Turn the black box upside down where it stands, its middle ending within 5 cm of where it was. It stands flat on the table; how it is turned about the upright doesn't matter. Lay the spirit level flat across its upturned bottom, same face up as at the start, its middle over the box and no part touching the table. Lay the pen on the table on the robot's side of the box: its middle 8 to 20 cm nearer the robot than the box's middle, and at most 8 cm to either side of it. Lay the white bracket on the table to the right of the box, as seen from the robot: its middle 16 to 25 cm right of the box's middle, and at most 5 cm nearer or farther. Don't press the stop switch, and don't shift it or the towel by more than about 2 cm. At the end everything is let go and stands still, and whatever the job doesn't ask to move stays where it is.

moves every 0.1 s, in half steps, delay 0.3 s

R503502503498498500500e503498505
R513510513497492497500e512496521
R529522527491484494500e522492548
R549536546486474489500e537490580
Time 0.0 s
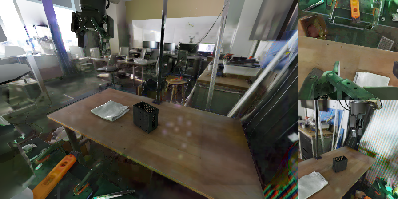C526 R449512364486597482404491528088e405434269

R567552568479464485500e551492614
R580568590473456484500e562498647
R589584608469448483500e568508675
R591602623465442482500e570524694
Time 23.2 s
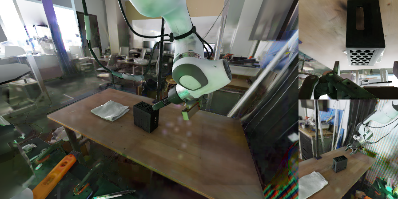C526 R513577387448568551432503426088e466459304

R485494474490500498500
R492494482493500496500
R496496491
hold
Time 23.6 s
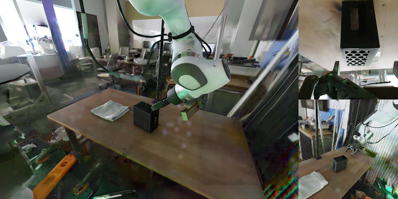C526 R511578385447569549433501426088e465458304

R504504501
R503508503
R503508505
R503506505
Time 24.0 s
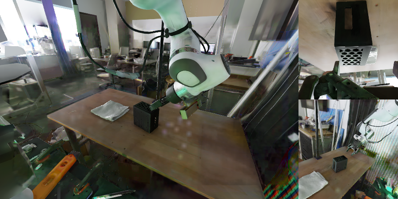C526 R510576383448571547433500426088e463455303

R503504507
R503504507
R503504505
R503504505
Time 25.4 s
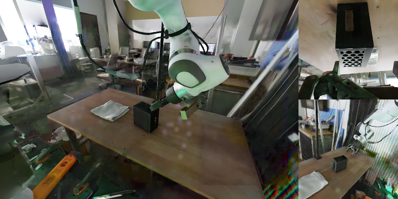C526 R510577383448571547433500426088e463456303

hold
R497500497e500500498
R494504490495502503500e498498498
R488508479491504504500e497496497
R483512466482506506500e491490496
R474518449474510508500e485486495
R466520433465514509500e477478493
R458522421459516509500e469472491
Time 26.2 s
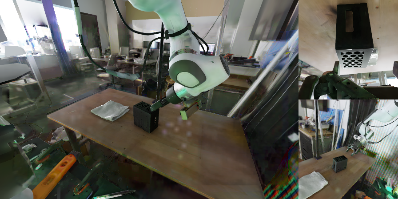C526 R510578383448572546432498427088e463456303

R453520408453520508500e461464489
R449516398447522507500e454458488
R445512389444526504500e446452486
R442510383442528501500e440450483
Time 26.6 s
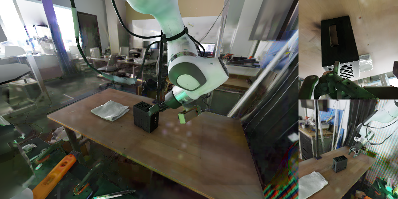C526 R507582374446575537429483432088e463455303

R440508376439530497500e434448481
R436506371438532494500e431446480
R435504369436532492500e429448480
R433502366437534490500e427448478
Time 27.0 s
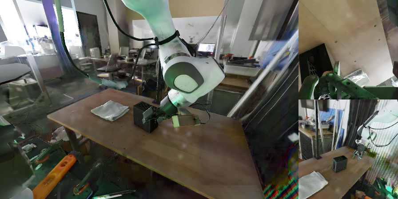C526 R502587359445581522424462447088e459452302

R433500366438534486500e425450477
R433498368440536483500e424452475
R433494370441536479500e422452474
R434492375444536477500e420454474
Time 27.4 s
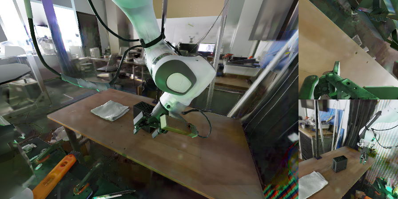C526 R495590341448585502418450474088e454448300

R432490380446534474500e420456474
R435488387451532473500e420460472
R434488393455532472500e421462470
R436488400457530470500e421464470
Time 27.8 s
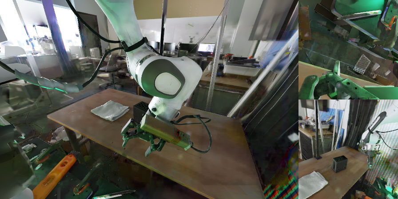C526 R488591322452586483412452503088e447443298

R439488406462528469500e423468470
R441488415466526468500e425470471
R443490424470524469500e426472471
R445490433474522470500e428474472
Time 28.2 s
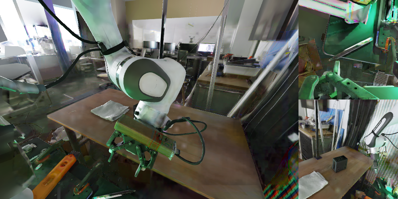C526 R480591306458585468410466527088e441440295

R448490439479520473500e432478473
R452492448483518474500e436480474
R459492456487514477500e440482476
R463492463488512479500e446484478
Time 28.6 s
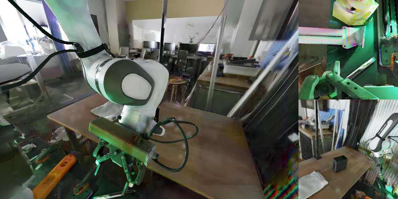C526 R474591296465584458411483541088e435437293

R467492472492510482500e451486481
R473494482495506485500e459488483
R480494489498504489500e464490486
R483494494502502492500
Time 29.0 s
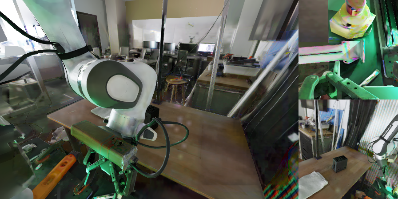C526 R470591289469583453413495548088e431436291

R487496495502502492500
R487496495501502494500
R487496495501502494500
R486496497
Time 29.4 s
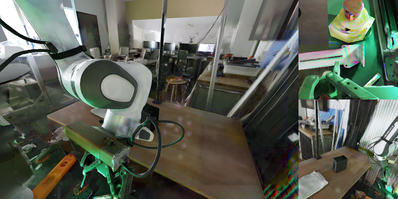C526 R469590288470583452413498550088e429436290

R490496498
R494496499
hold
hold
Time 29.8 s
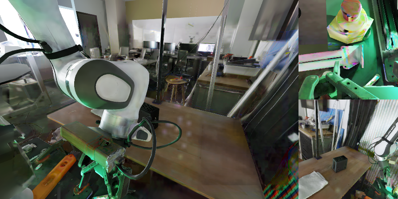C526 R468590288471583453414499551088e428435290

hold
R502502500
R502502500
R502502500
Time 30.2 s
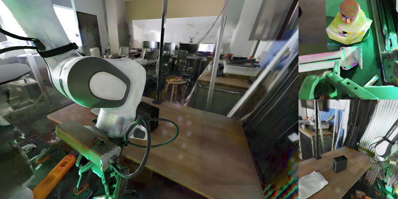C526 R467589287473584453414500551088e425435289

R502502500
R502502500
R502502500
R502502500
R495522493504500499460
R489542485509500496460
R481562475509500496460
R474574468507502497466
R475570472504502501476
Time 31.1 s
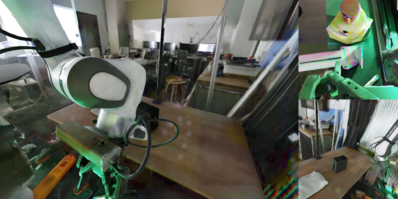C526 R467590287474585454414500550080e426435289

R480564479502502502486
R488552489
R493542494
R500528498500502500460
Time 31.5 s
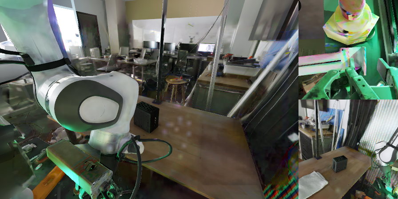C526 R465599284476587456413501550042e433436290

R505516497500502500460
R507510497500502500463
R509504498500502500473
R506504499500502498483
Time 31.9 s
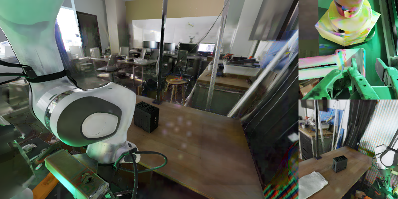C526 R463605283475586456413500550032e440439292

R506504499500502500494
R504504499
R502504498
R503480505
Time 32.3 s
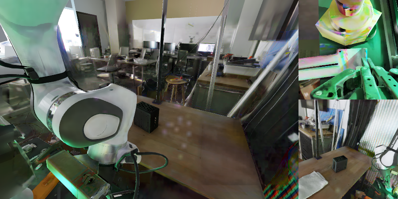C526 R463605283475586456413500550004e441439292

R506456511
R511436523
R515418532
R518410541
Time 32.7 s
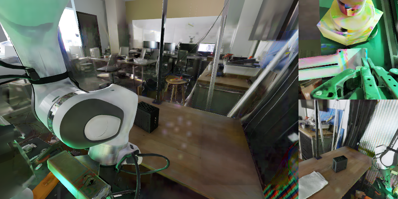C526 R464605282475586457414500551004e440439291

R516408547
R506430536
R494450525
R487468513
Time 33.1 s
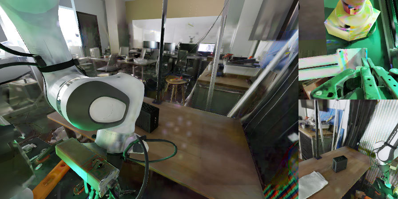C526 R468597286474586456414501552004e434437290

R482478508
R480482508
R482482508
R484484507
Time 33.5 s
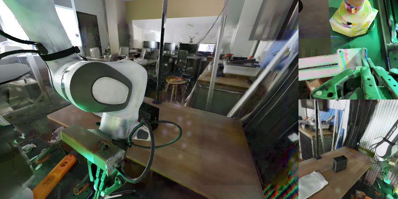C526 R470592289476587456414502551004e428435289

R489488506
R491492502
R494498499
R497500497
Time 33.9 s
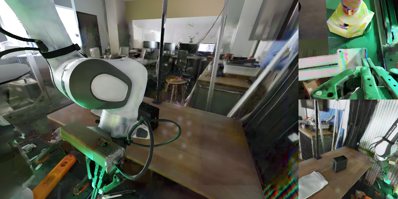C526 R469591290474586456414500551004e426435289

hold
hold
hold
R502504500
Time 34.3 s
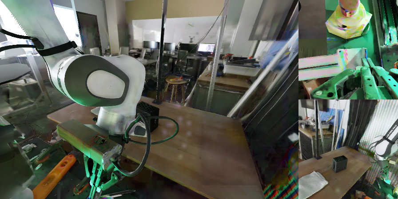C526 R468590290474586456414500550004e424434288

R502504500
R502504500
R502504500
R502504500
R502504500
R525508518500494498496
R545514537500486498496
R566516554500472500496
R580518563500460500496
R582518563498450502496
R581518559498446502496
R578514556498444502496
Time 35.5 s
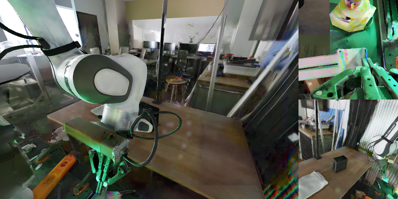C526 R472590294478587456410500544004e426435290

R578512556498442500496
R576510556498442500496
R575510558498440500496
R575510558498440500496
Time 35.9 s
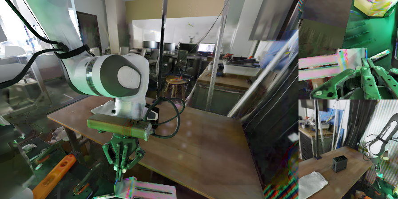C526 R482591303489587452402499520004e432437294

R575510558498440500496
R575510560498442500496
R575510560498442500496
R574510562498442500496
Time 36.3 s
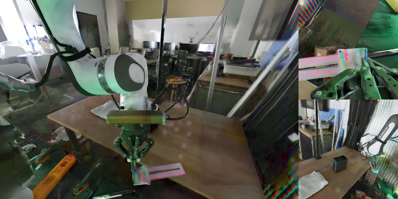C526 R492591310504587451400500492004e435438297

R574510564500440500496
R574512564500440500496
R574512564500440500496
R574518564498442500496
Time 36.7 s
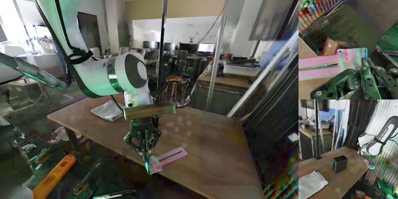C526 R502591318518587453407500464004e438440299

R575524566500442500496
R579532567500442500496
R581536567500442500496
R582540565500442502496
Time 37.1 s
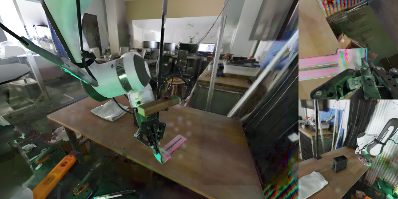C526 R511591326531587460421500439004e441441301

R581542567500442502496
R581544569500442502496
R581544569500440500496
R581546569500442500496
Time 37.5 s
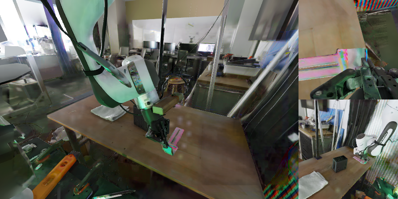C526 R521593335541586470441500419004e447445303

R579548569502442502496
R572560563502452502496
R567572558502460502496
R550576544502474502496
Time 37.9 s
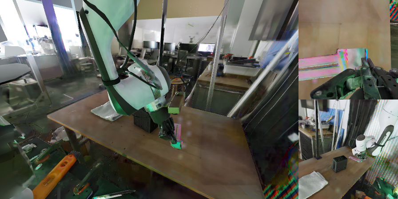C526 R531597344548586482466500406004e454450306

R534576532502482502496
R520566523502488502496
R513556517503492503496
R507544514504496501496
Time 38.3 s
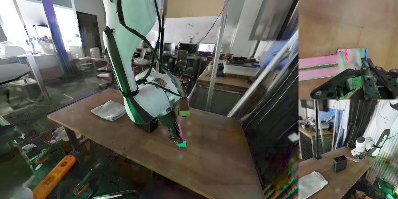C526 R540604350550586490482499402004e462457309

R506538511
R504528509504498501540
R504522509504498501540
R504516509504498501538
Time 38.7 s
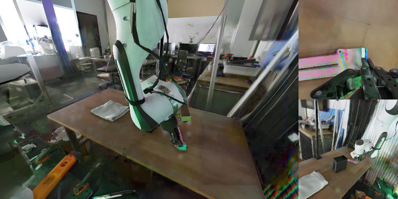C526 R541610352549587491485498401004e466462311

R502514509504498501528
R500490508504498501518
R501468506504498501509
R502446502
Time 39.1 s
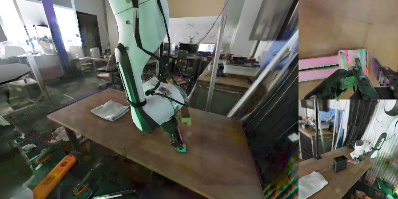C526 R542612352549586491485498401030e467463312

R503426497
R501414486
R497410477
R489434477
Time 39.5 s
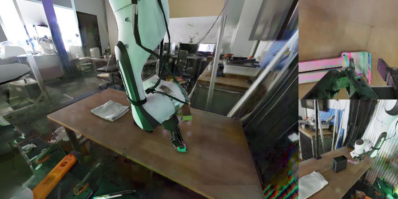C526 R543608354550586492485500401044e466462311

R482460480
R474482486
R474496490
R477500493
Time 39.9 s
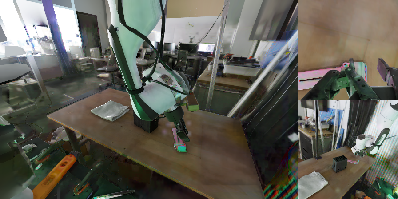C526 R546597353551586493485500401044e462456308

R480498496
R484496497
R490494498
R495494497
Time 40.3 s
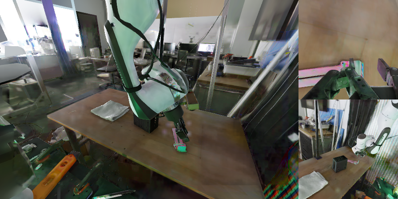C526 R545597352550586492485500401044e461455307

R498496498
hold
hold
hold
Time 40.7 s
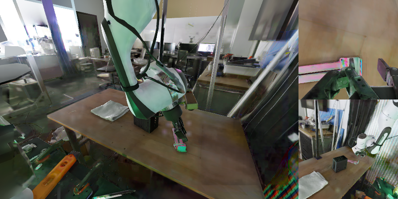C526 R543596351549587493486500401044e460454306

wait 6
R500502500502502500500e502502500
R496502491504512501500e498498498
R488500479509526504500e495494495
R479500465515542505500e488486489
R469496448519558506500e481480484
R458490433523574507500e470470479
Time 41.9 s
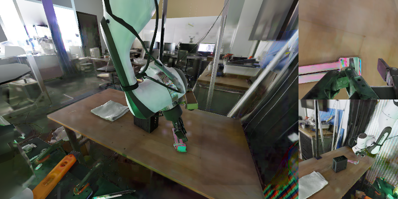C526 R543596351548587492483501401044e460454306

R446486420525588508500e461464473
R436482410525600508500e454458469
R424480401525610508500e448454468
R412482396525620508500e442452467
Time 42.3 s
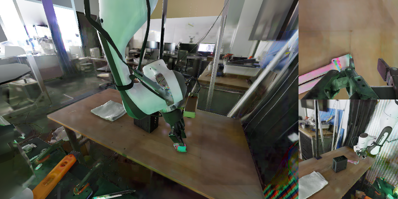C526 R539597345541591489456509411044e459452304

R401482394523626507500e436452465
R392482394521630509500e432454464
R384484396519634508500e430454464
R379484401514634509500e428456465
